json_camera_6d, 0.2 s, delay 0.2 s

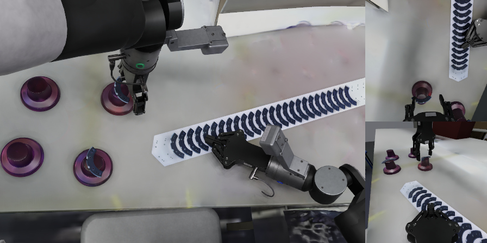R 59 41 756, -88 -33 34, 45 -81 38, 0. L -103 -59 682, -24 31 92, 33 92 -22, 66. Camera 706, 24 -31 -92
{"right": {"position": [0.059, 0.041, 0.756], "rotation": [-0.152, -0.487, -0.860, 0.446, -0.810, 0.380], "gripper": 0.000}, "left": {"position": [-0.103, -0.059, 0.682], "rotation": [0.913, -0.252, 0.320, 0.331, 0.917, -0.223], "gripper": 0.066}}

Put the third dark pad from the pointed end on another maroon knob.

{"right": {"position": [0.060, 0.047, 0.764], "rotation": [-0.167, -0.505, -0.847, 0.449, -0.804, 0.390], "gripper": 0.000}, "left": {"position": [-0.063, -0.028, 0.680], "rotation": [0.916, -0.247, 0.316, 0.325, 0.919, -0.222], "gripper": 0.065}}
